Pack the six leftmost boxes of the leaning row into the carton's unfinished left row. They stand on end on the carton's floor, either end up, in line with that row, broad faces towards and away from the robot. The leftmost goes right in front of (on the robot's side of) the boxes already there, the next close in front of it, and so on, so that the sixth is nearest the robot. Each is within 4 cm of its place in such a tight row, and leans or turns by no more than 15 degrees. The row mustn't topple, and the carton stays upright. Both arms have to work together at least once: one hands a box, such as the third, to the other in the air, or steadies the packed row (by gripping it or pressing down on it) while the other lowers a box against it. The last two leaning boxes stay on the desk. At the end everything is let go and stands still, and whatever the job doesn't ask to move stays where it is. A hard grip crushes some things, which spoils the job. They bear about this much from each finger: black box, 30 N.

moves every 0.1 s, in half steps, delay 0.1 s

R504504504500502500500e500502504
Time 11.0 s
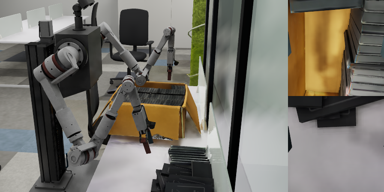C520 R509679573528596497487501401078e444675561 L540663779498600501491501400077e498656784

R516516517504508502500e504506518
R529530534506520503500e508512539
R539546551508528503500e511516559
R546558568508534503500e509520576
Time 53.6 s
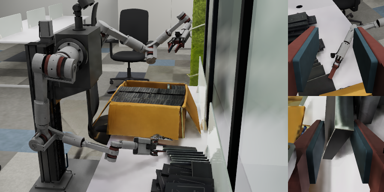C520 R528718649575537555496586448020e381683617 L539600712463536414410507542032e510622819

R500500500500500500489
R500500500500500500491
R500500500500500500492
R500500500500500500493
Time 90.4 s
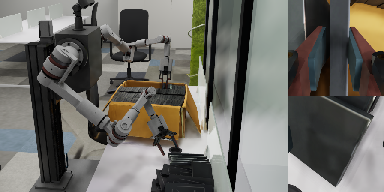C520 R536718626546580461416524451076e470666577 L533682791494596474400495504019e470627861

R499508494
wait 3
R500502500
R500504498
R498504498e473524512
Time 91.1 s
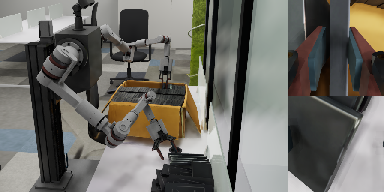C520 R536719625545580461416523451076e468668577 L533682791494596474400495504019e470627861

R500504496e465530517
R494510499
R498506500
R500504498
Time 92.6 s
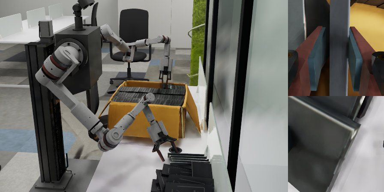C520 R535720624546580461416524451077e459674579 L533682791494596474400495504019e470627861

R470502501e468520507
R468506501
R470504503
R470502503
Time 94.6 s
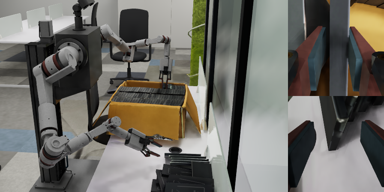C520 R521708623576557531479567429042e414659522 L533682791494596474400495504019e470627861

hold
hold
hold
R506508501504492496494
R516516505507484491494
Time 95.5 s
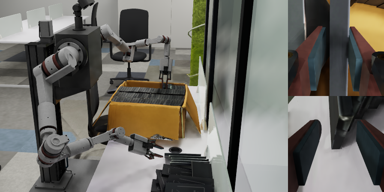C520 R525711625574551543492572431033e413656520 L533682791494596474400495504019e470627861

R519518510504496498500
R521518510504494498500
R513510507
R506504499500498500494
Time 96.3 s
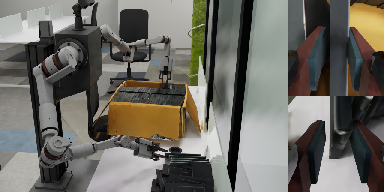C520 R529715627573548548496573432017e414658522 L533682791494596474400495504019e470627861

R500500500500500500491
R498500500498500500492
R500500500500500500494
R500500500500500500495
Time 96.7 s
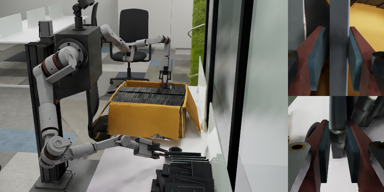C520 R530714628574548548496574433013e414658522 L533682791494596474400495504019e470627861

R500500500498500500495
hold
R500496500500500500504 L500496500
R500492500 L502492500
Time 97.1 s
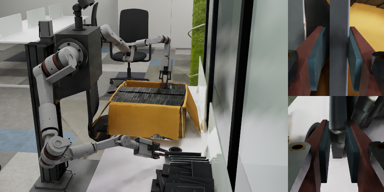C520 R530714627574548548496574432013e414658522 L533682791494596474400495504019e470626861

R500476500 L504480500e508482503
R500462500 L508466499e512476503
R499430508499496494500 L513438491498502500500
R501402516497492488500 L518416480494502501500
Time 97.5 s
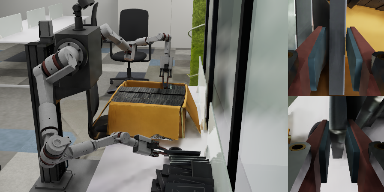C520 R528709628573549548496573432013e415657521 L534676790494596474400495505019e472624860

R501404528492486481500e507490493 L518416454484506499500
R499414538492482477500e508496497 L512424433476510500500
R496424543492480475500 L508430427474510502504
R496428543490480473500 L506434429476510502500
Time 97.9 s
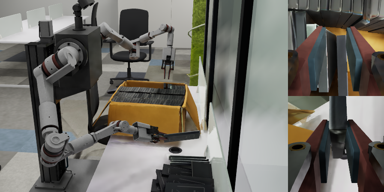C520 R528689635574539555518568429013e418654519 L536658778490591460401494511019e480621856

R496428543490480475500 L506438429476510502500
R496428545490480475500 L506438427476510502500
R496428543490480473500e524492498 L504438427476510502506
R496428543492478473500e524492500 L504436427474510502506
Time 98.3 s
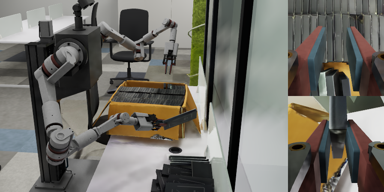C520 R527675644571530563541555427013e424651517 L537645763485583446402494519020e488622849

R496430543492480475500 L504436429474510502506
R496430543490480475500 L504436429476510502505
R496428543490480473500 L504436427476510502506
R498428542490480473500e546478500 L504436427474510502505
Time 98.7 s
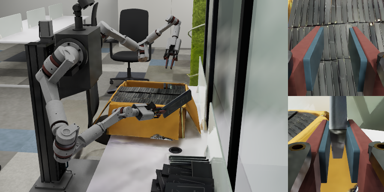C520 R526660653566521572561540432013e432647516 L537632748478571433404496527024e495623841

R494430545490478473500e548478502 L504438427474510502506
R496428545492478475500 L504438427476510502505
R498428542492480475500 L504436429476510502506
R496428543490480473500 L504436429474510502505
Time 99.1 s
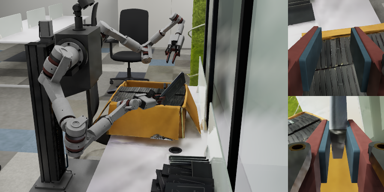C520 R525647661558515580576524440013e442641516 L538620735473559424406500533027e501624833

R494428543490480473500 L502436428474510502506
R494428543490478473500e559454509 L502436428476510502505
R494428545490478473500e546488522 L502436428476510502506
R496430545490480475500 L502436430474510504505
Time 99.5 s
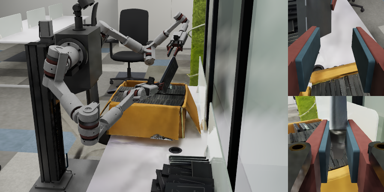C520 R523631671546511588589499454012e456631517 L538605718465542416409505540031e507625821

R496458526495488486500 L500464460486506501505
R499486508e505508508 L501490488
Re496510502
hold
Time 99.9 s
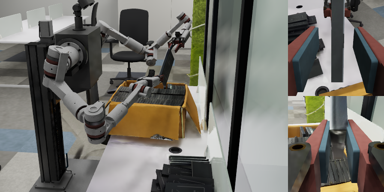C520 R523626674542510590591493458012e460631520 L539600713463536414410507542032e510625815

hold
hold
R503492510 L500502502
R506486518
R506480522e511540533 L500502502
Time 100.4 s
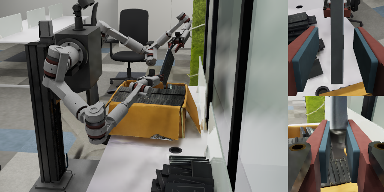C520 R523625676542511590591493458012e460633521 L539600713463536414410508542032e510625815

R506480522e507548537 L500502502
R503488514
R503488514 L500502502500500500494
R507484515e507534534 L502502504500500500494
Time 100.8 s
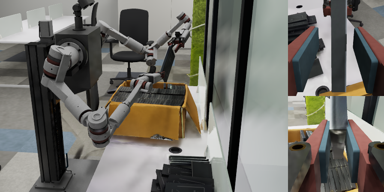C520 R525622679542511590591494458012e463640528 L539600713463536414410508542032e510625815

R506482518e506546542 L502502504500500500494
R504486518 L500502502500500502495
R505486516 L500502502
R503492510e499532528
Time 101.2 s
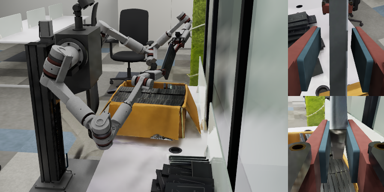C520 R526619683542511590591494458012e464645534 L539600713463536414410508542028e510625816

R500496504e492532523 L500500500500500500494
L500500500500500500494
L500500500500500500488
L500500500500500500488
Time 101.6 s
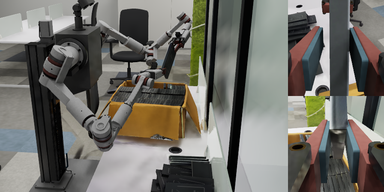C520 R526618683542510590591494459012e464648536 L539600713463536414410508542021e510625816

L500500500500500500489
L500500500500500500492
L500500500500500500494
L500500500500500500495
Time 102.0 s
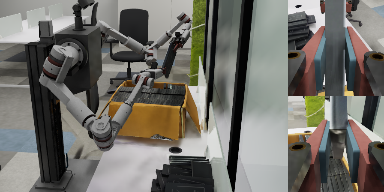C520 R526618683542510590591493458012e464648536 L539600714463536414410507542013e510625816

hold
L500500500500500498504
R500500500500500500522
R500500500500500500522
R500500500500500500516
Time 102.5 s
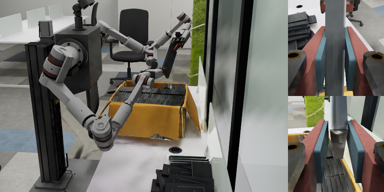C520 R527618683542510590591493458023e464648536 L539600713463536414410508542013e510625816

hold
hold
hold
hold
R493478493500500500540 L510480525
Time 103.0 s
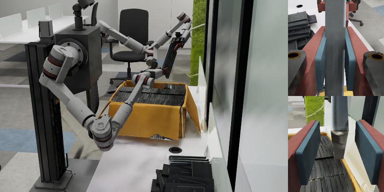C520 R526618683542510590591493458032e464648536 L539600713463536414410508542013e510624816

R485458487500500500540 L519458551
R489468493502500498534e499512512 L515468533
R498490498500500500516e495520514 L505488508
R500500500500500502505
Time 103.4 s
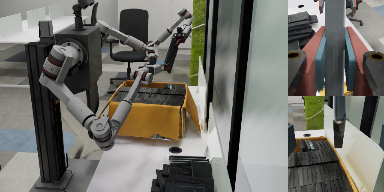C520 R525612682542510590591493458074e465648537 L542595720463536414410508542013e511620818

hold
hold
hold
L498514520506498499500e493502515
L489546575522492498500e474502550
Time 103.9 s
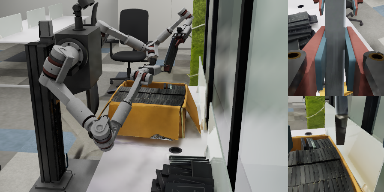C520 R524613682542510590591493458076e464649538 L541596721463537415410508542013e508620822

L472582641544484496500e448498595
L457606697562476494500e425490627
L442610728574470495500e406476637
L429596735578466495500e397462632
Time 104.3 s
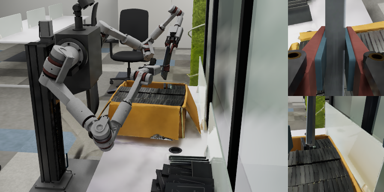C520 R524613682542510590591493458076e464649538 L532617759477571434404495527013e496618841

L425570720576468495500e400454611
L433542677562474496500e419454582
L457518608538484499500e448468547
L484504542514492501500e480486518
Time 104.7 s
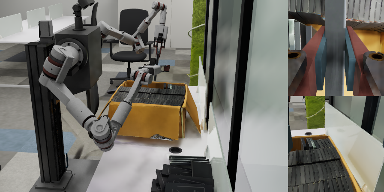C520 R524613682542510590591493458076e464649538 L519627796488594468401490506013e481611859

L497500508
hold
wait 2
L504514498e496508500
L517550488e488524501
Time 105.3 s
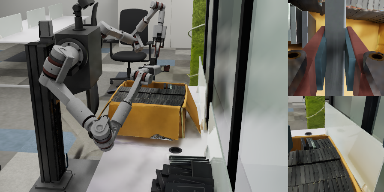C520 R524613682542510590591493458076e464649538 L519628797489594469401489504013e478612861

L526598482498498500500e478544502
L526638482e464562503
L521662484498498502500e454566504
L509668489500500500500e448564505
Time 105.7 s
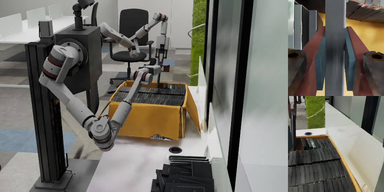C520 R524613682542510590591493458076e464649538 L526654793491594467400491502013e472621861

L496656496504502500500e448556505
L488626499504504500500e458540504
L488578499e470524503
L492532501e486510501
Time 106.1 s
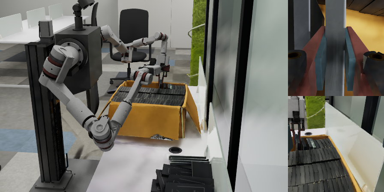C520 R524613682542510590591493458076e464649538 L525680792491595469400491504013e464630862

L498506500
hold
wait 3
L508502499500500498500e502502498
L526504498499500494500e509506493
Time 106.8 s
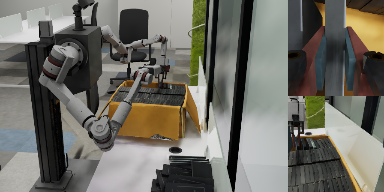C520 R524613682542510590591493458076e464649538 L525681792491595469400492504013e464631862

L530504497e511506491
L514502499e508504495
hold
hold
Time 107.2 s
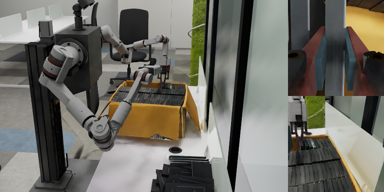C520 R524613682542510590591493458076e464649538 L529681792493595469400494504013e465631861

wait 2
L500502500
hold
Re490532525 L500504500
Re487538531 L500506500
